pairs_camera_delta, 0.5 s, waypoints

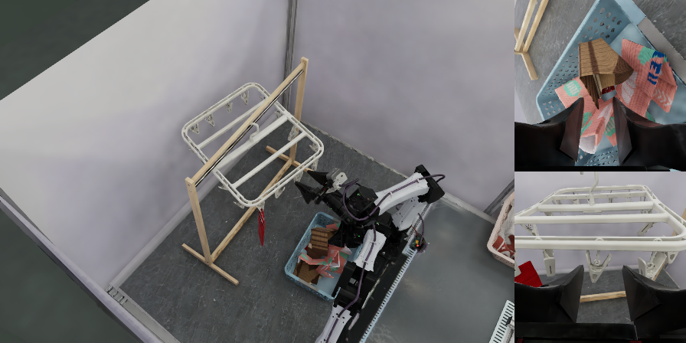R 152 21 1352, -70 -68 21, 71 -61 36, 54. L 290 257 1591, -65 -4 76, 76 9 65, 39. Camera 1563, 0 -56 -83

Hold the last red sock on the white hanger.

R: position x=+0 y=+0 z=+0 rotation rx=+0.0 ry=-0.1 rz=+0.0 grip=+1 | L: position x=-36 y=-32 z=-55 rotation rx=+25.6 ry=-3.2 rz=+9.8 grip=+17
